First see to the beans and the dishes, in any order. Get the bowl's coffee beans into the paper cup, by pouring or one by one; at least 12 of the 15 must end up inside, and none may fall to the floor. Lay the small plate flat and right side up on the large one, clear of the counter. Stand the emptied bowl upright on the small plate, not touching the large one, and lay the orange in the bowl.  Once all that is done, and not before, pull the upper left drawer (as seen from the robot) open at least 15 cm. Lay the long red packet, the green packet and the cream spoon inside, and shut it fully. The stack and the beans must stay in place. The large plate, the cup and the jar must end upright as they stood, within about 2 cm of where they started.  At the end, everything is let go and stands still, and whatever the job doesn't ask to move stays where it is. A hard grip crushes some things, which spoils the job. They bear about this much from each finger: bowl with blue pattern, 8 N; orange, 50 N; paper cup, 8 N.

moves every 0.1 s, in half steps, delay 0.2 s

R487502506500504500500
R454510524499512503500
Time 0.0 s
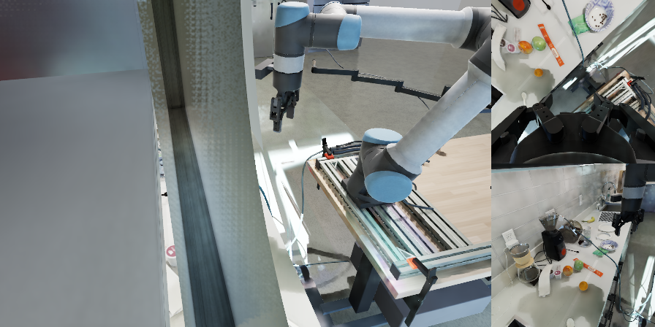C535 R527612454500600500549500587085

R406522553496524505500
R363538590494536509500
R332556627492546510500
R317578665490554511500
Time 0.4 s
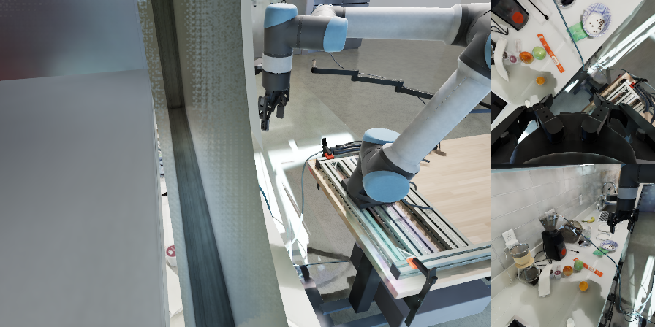C535 R513615462497600498559503581085

R315600699488558512500
R330622727490562514500
R400586654494540509500
R420598663494540509500
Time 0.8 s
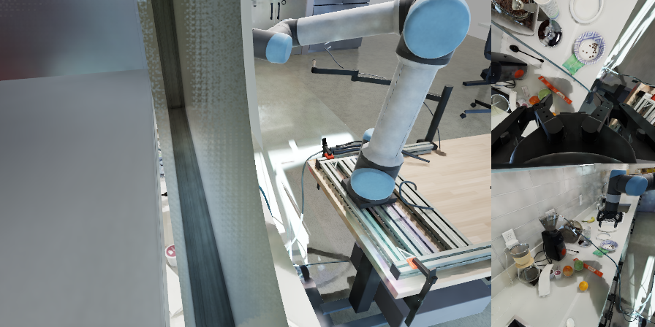C535 R480632496487599495583513555085

R429616685493544511500
R439604664494538509500
R464602651495536508500
R476608656495536508500
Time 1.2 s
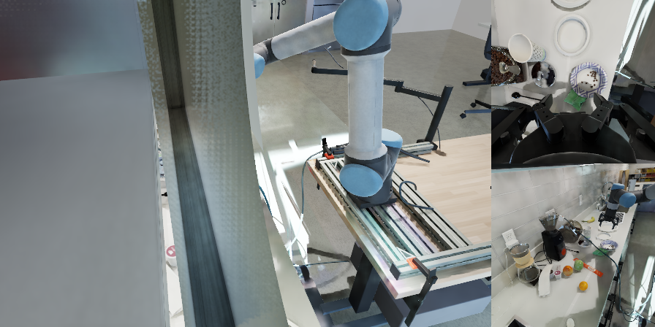C535 R466651528480598496593521530085

R481640690493544511500
R497610643494532509500
R504572587496520505500
R503532538498510501500
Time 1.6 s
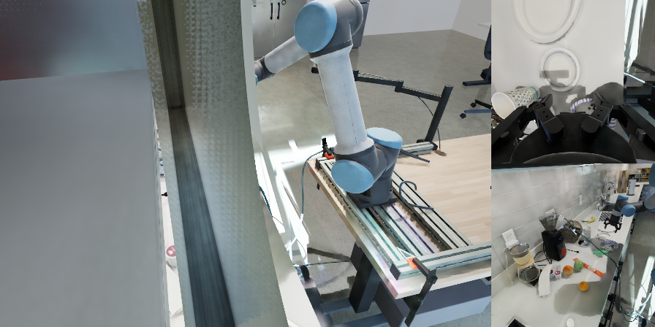C535 R463671556473596498596527509085

R501510509
hold
R502504499
R502504499
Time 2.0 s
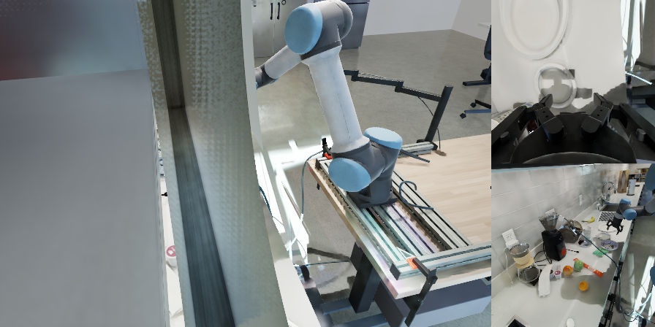C535 R463674561473596499596527505085

R502504499
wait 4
R494526499
R483572499
R480592498
R487562498
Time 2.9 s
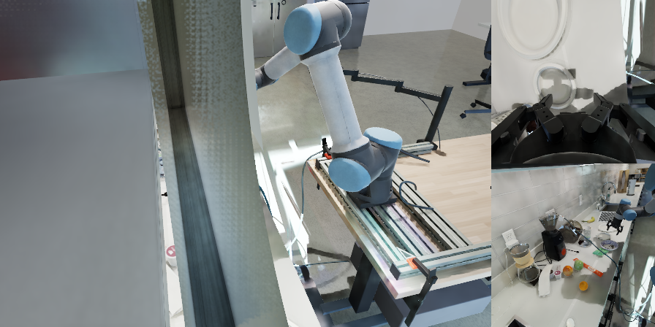C535 R462677561473596499596527505085

R494518499
hold
hold
hold
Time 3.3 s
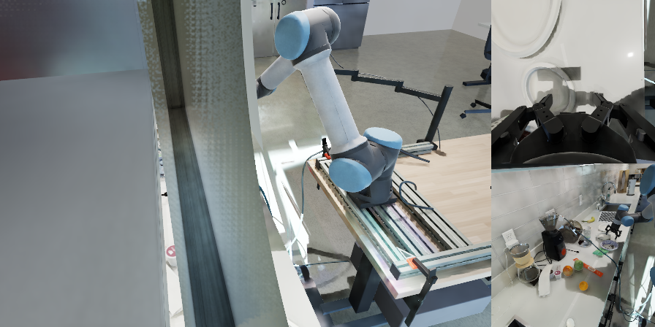C535 R460687560473596498596527505085

hold
R500498500500498500460
R500498500500500500460
R500498500500500500460
R498498501501500502460
R500498500501498502460
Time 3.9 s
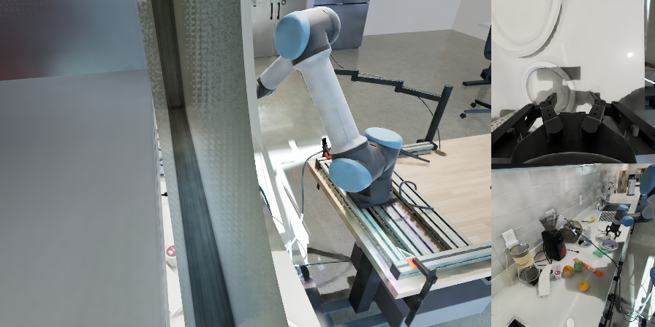C535 R460687560473596498596527505052

R500498500500500500460
R500500500500500500472
R501500502500500500488
R500490500500500500488
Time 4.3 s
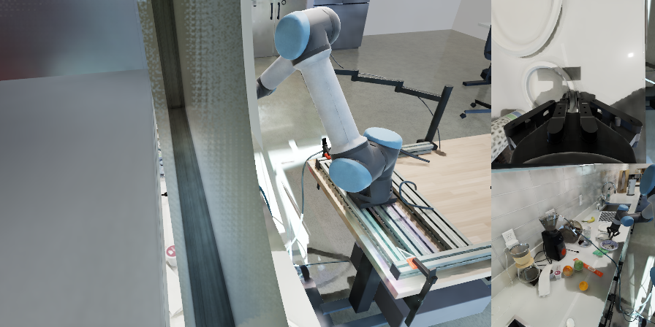C535 R460687560473596498596527505012

R502480499500500500488
R500480500
R500486500
R500482500
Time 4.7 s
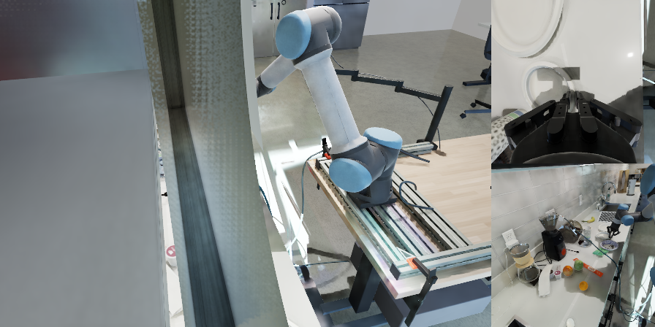C535 R460685560473596499596527505012

R498472501
R498464501
R498470501
R498480501
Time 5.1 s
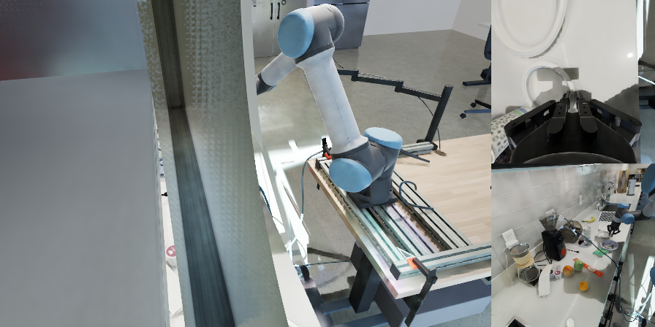C535 R460681560473596498596527505012

R498492501
R498496501
R498496501
R498496501
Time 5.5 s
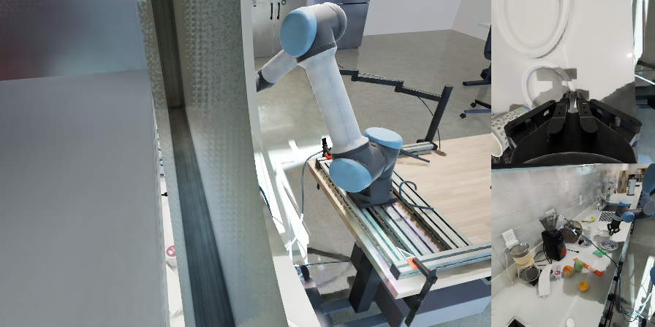C535 R460679560473596498596527505012

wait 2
R494498513500504500490
R476498545500512500490
R455498591499522498490
R439502629499532498490
R434506649499538498490
R438510651500540500490
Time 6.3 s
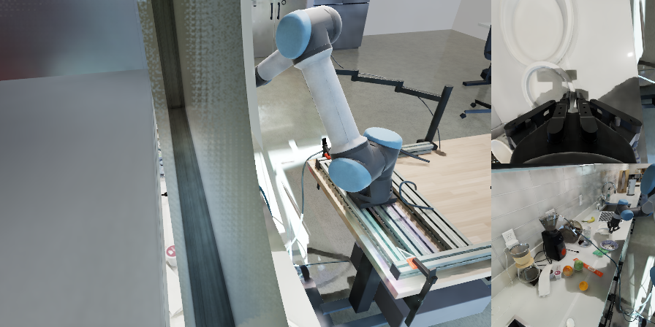C535 R453677574473596502596527494012

R449512638500536500490
R463512612500530500490
R479512572499520498490
R495512534499510498490
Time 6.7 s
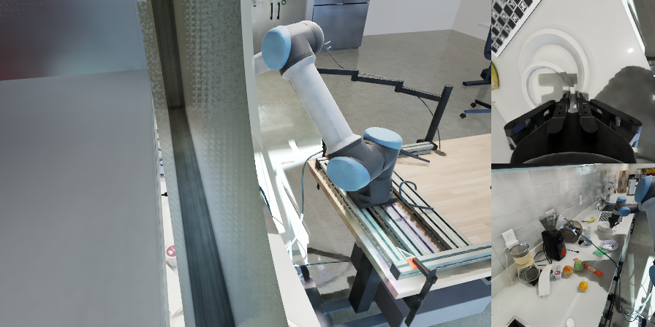C535 R443678599473596508592528473012

R501512509
R506510501
R503508501
R503510501
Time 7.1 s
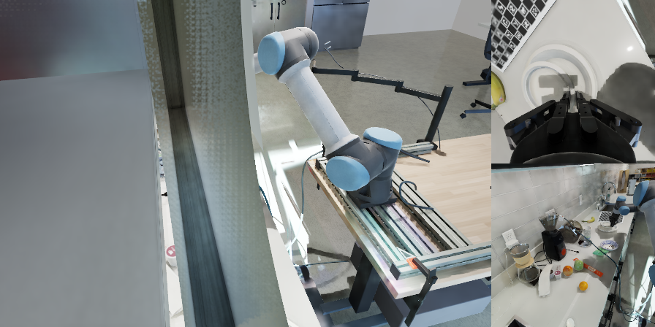C535 R441678603474596509591528469012

R503508501
R503506501
hold
hold
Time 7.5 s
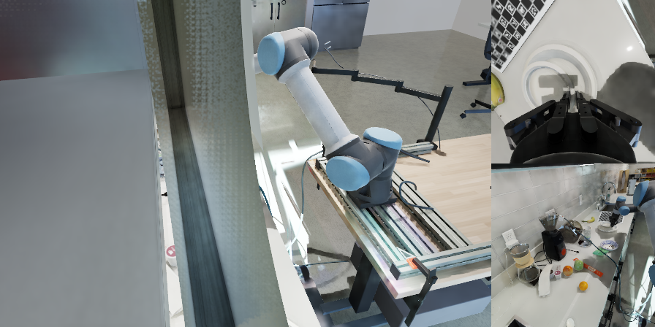C535 R442679603474596509591527469012

hold
R500516500
R500540500
R500550500
R502534499
R502512499
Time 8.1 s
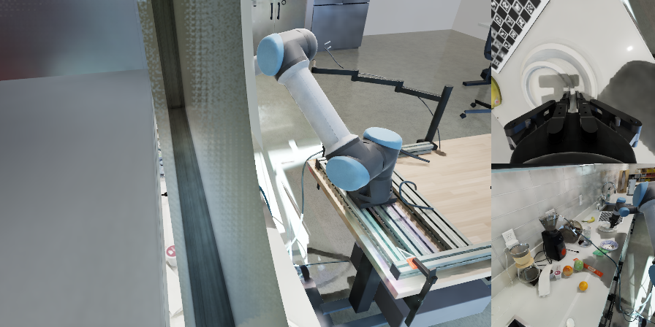C535 R442683603474596509591527469012

hold
hold
hold
R500502500500500500514
R500500500500500500512
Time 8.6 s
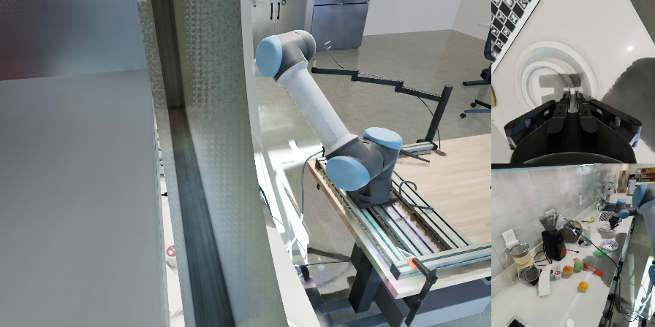C535 R442686603474596509591527469012

R500500500500500500512
R500500500
R503488498
R505478497
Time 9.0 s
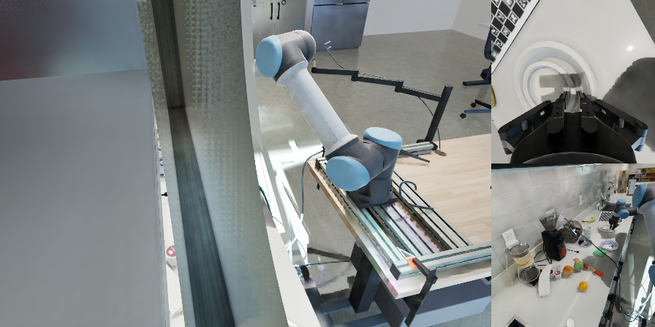C535 R442686603474596509591527469024

R508468497
R508464497
R506460499500500500506
R502460499500500500506
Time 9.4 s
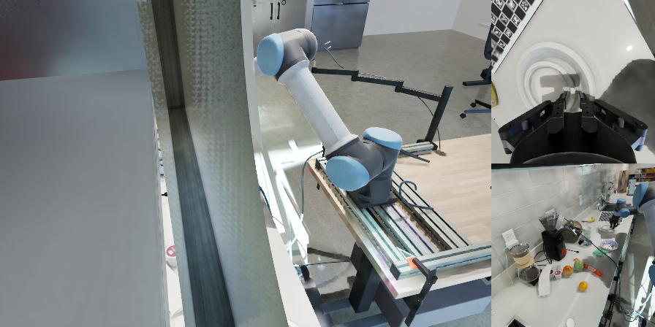C535 R443682603474596509591527469024

R498458501501500502506
R498466501
R498476501
R498488501
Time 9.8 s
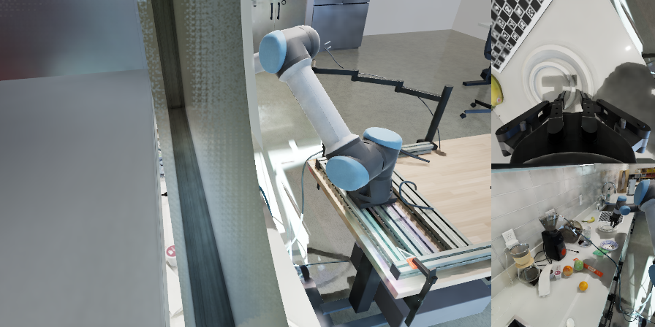C535 R444677602474596509591527468030

R498490501
R498490501
R498492501
R498494501
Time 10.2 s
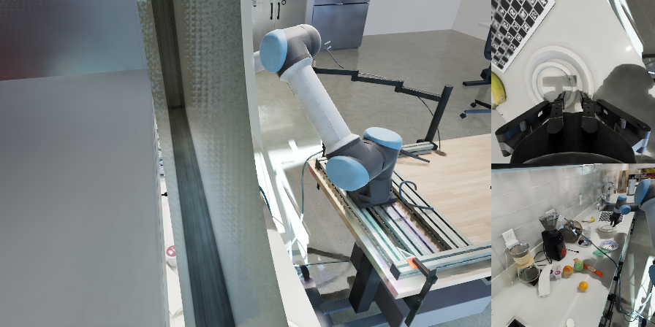C535 R444676602474596509591527469030

R498496501
hold
hold
hold
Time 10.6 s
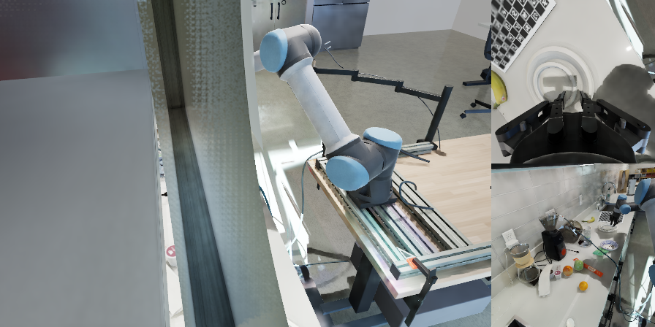C535 R443675602474596509591528469030

hold
R503498498
R513498487498496501500
R526498474498490501500
R542500458498484504500
R555498445499482506500
R566498428498478508500
R577498415498476508500
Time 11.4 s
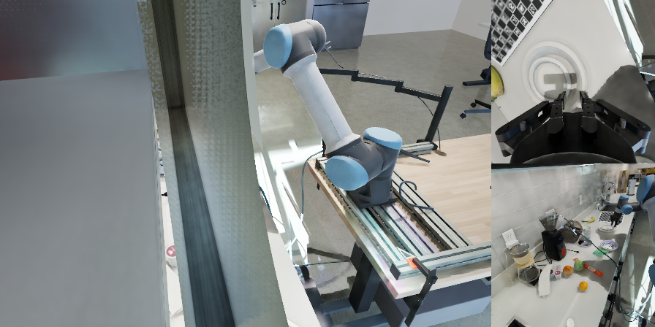C535 R450674596471596506592529476030

R586500400497474511500
R593502388497474511500
R594502378498472513500
R596504370501472513500
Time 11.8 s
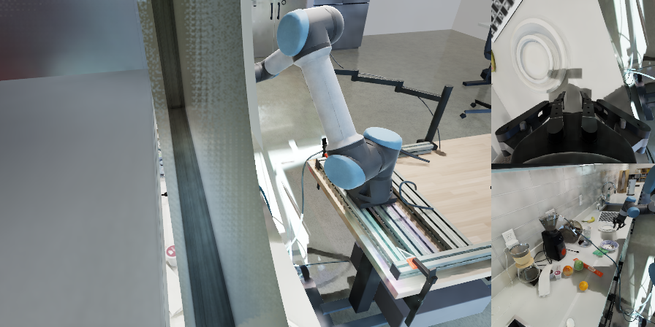C535 R465674579465594499593535490030

R596504366502472515500
R593506365502474515500
R584506370501476513500
R577508377501478513500
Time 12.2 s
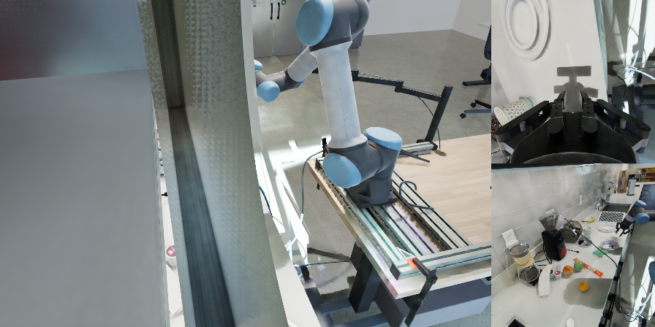C535 R480674558458591494591542504030

R565508389502482511500
R554508405504484510500
R540506428501488506500
R526504455500492504500
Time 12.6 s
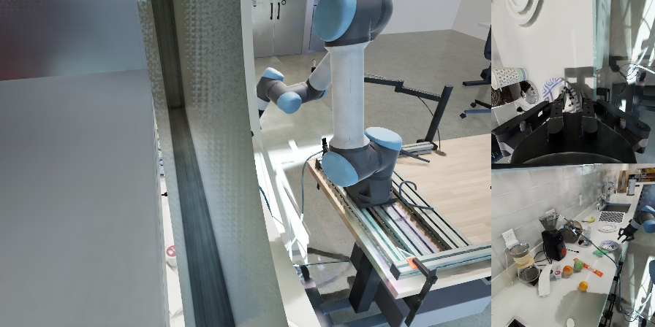C535 R494675535452587489585550517030

R512504481
R505504492
R501504497
R502504496
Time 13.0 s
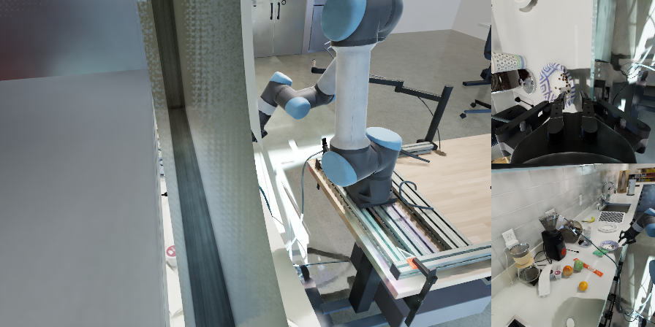C535 R498675529450586488583551520030

R502504499
R501504497
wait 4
R495512496500506500500
R483536487500518500500
R475556478500528500500
R476552477500524500500
R489528486500512500500
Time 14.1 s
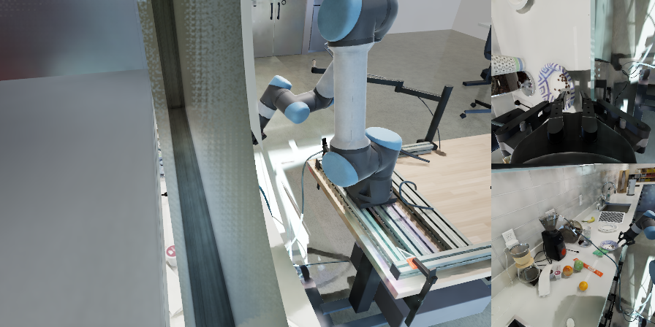C535 R495680527449586492585552513030

R497508495
hold
hold
hold
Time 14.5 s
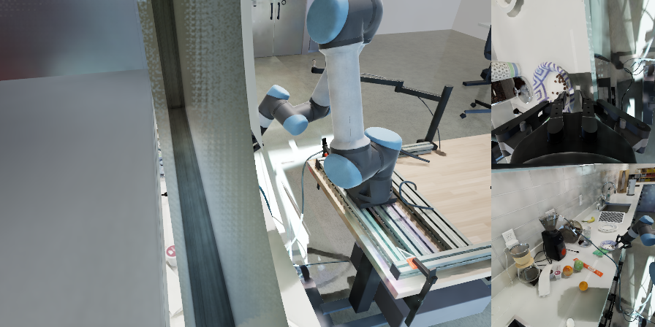C535 R494684526449586495585552508030

R494506499500500500486
R489510497500500500486
R485514498500500500487
R486514500
R491510501
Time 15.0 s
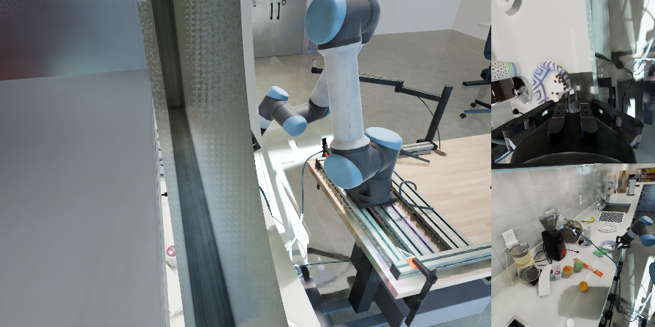C535 R492685525448586495585552508016

R494506501
R494504501
R494504501
R497504502
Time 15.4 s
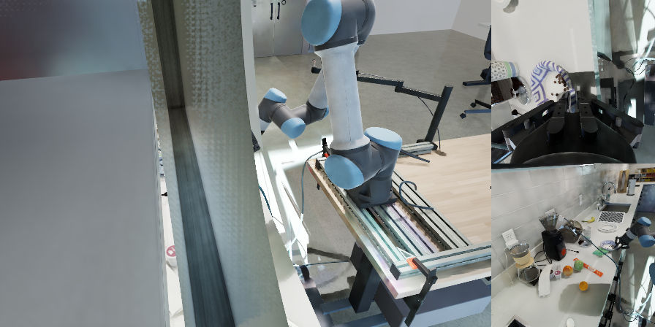C535 R491687525449586495585552508016

R498500501
hold
R499500503500502500492
R501500502500502500492
R501500502500500500493
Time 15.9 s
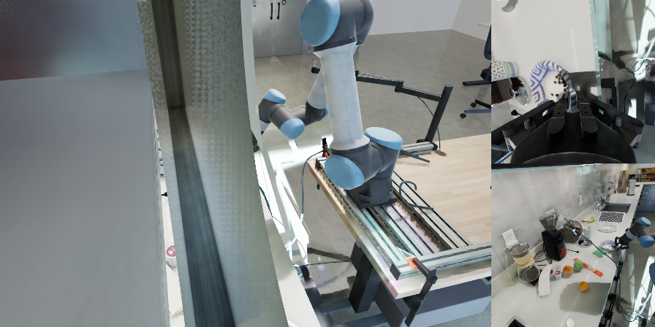C535 R490687525449586495585552508015

hold
R498498501498500513500
R498496501498502527500
R500494500495500538500
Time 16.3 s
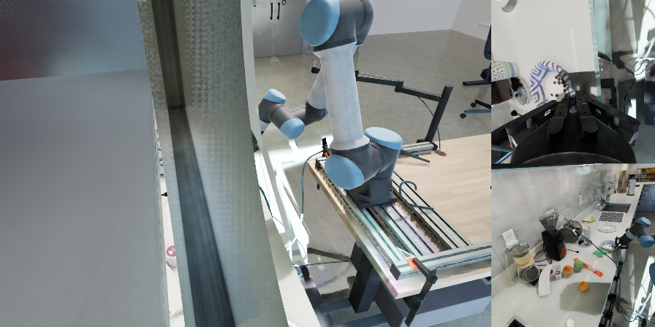C535 R490687525447585495584553508008

R500494500495500538500
R499486498496500524500
R501478497499500510500
R502468499
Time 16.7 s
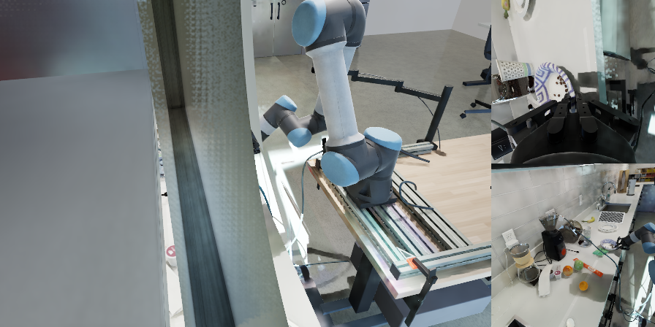C535 R490686525430571493571571506008

R502470499
R500482500
R500494500
hold
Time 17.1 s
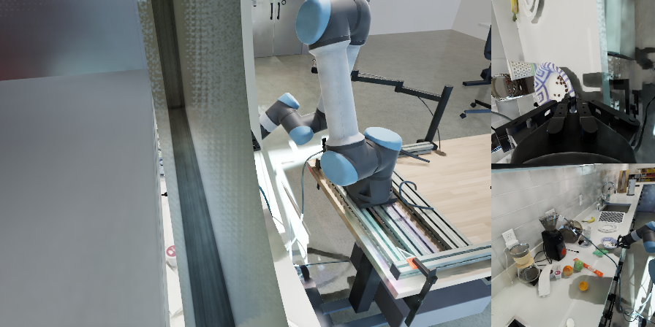C535 R490681525430571493571571506008

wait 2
R489494509506498501500
R464480537522490501500
R422458572543480501500
R384430598562474502500
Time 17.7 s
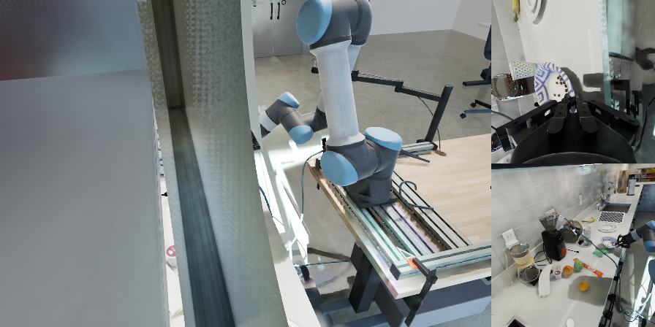C535 R488680527429571495570571510008

R356400601573472504500
R347378590574472506500
R351370571568476507500
R376382546556482507500
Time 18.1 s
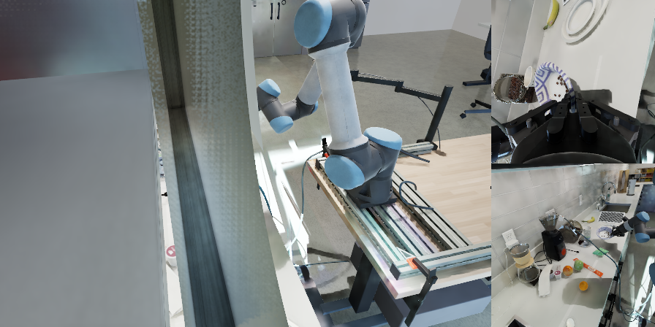C535 R468666543428568510565561545008

R419418524536488506500
R463464509515494502500
R491494501
R499504498
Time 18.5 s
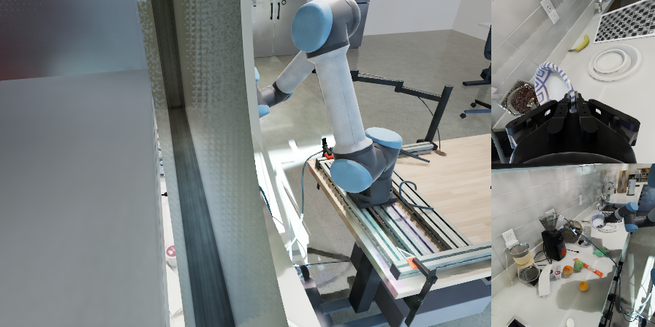C535 R448646552423560523556545570008

hold
hold
R480496503510498501500
R433482513528492504500
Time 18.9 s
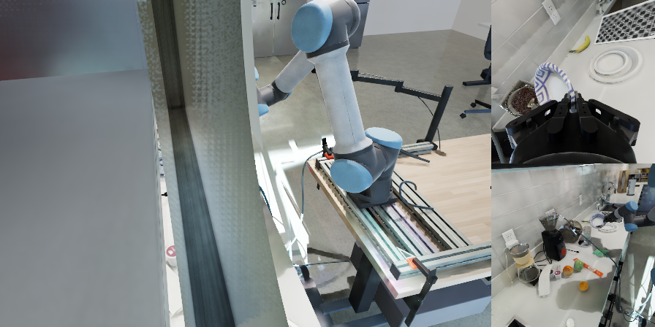C535 R448647552423560523556545569008

R379466518550488509500
R348458512562486513500
R355460498562488516500
R398472490542492511500
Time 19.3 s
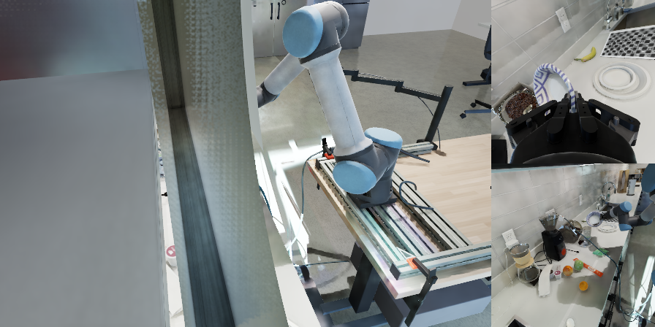C535 R430642554419549532550528582008

R451488493520498506500
R488498496
hold
hold
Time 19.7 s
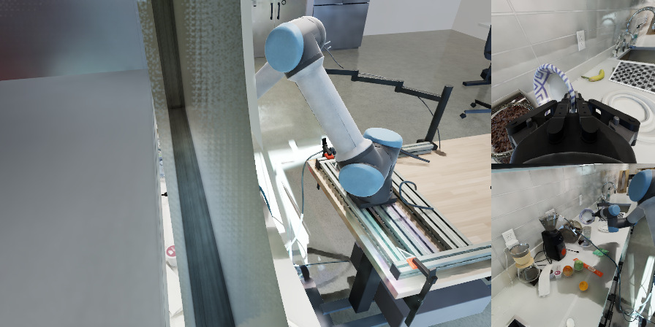C535 R417638553416538538546515588008

hold
hold
hold
R503498493511496498500
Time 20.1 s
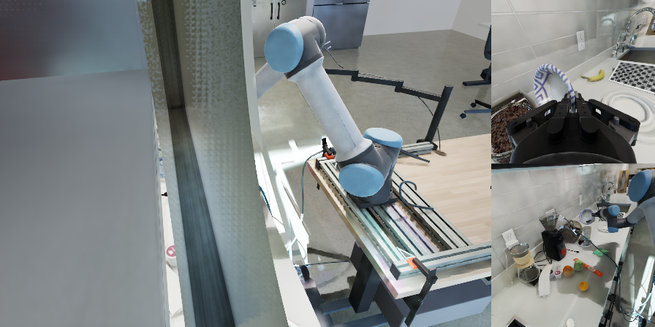C535 R417638553416538538546515588008

R503496486521494499500
R506494480528492499500
R506494480528492499500
R507492481528492499500
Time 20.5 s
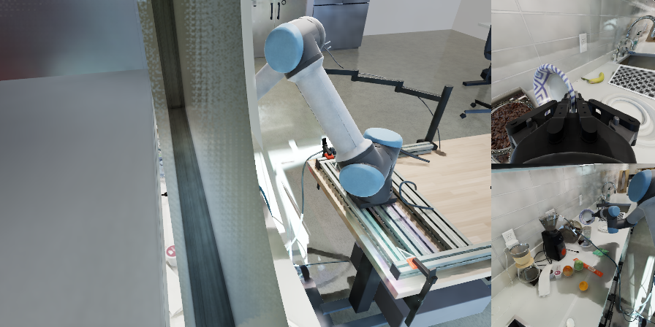C535 R418637551414534539543506590008

R506490482528494499500
R506488482528494499500
R505488485527494498500
R507490484525496503500
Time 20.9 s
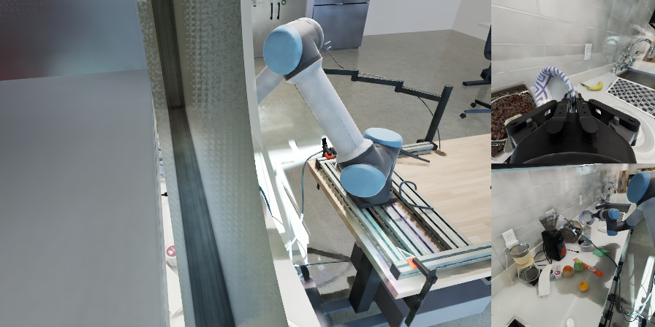C535 R419635548413527541540489591008

R508492483523496507500
R509496480522498510500
R510496482521496508500
R509498480521498511500
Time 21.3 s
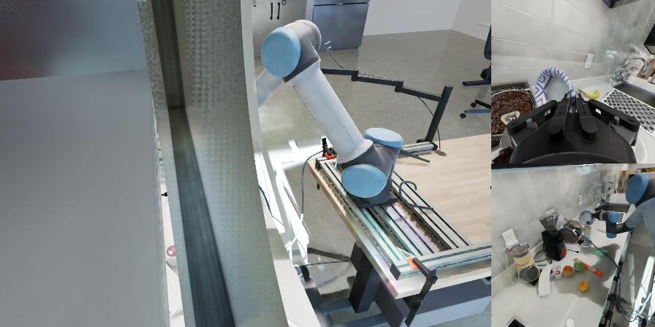C535 R420632545411517542538477590008

R510498482519496512500
R510498482518498515500
R511498484518496515500
R513498480521498515500
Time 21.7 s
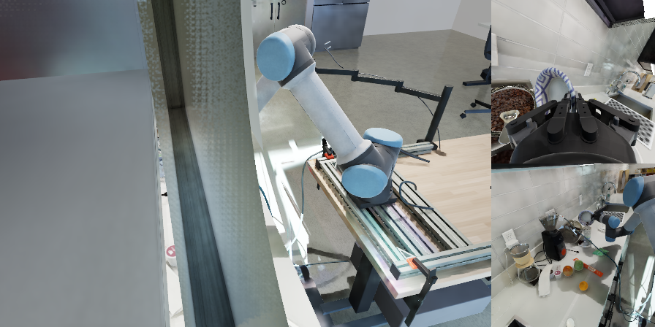C535 R422631541409505542538468587008

R512500478522498512500
R512500478522500512500
R506500487513500506500
R501500494507500503500
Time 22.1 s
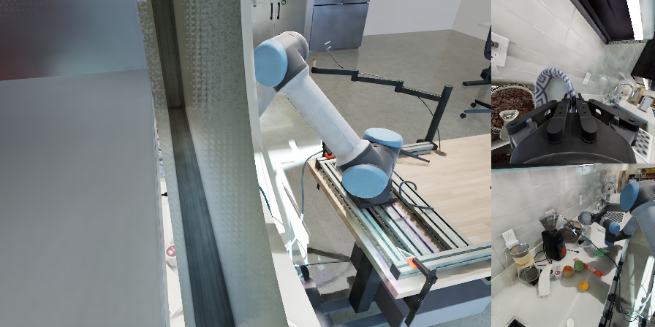C535 R424631537409491541541461582008

hold
hold
R498488504496500498500
R496478509492500495500
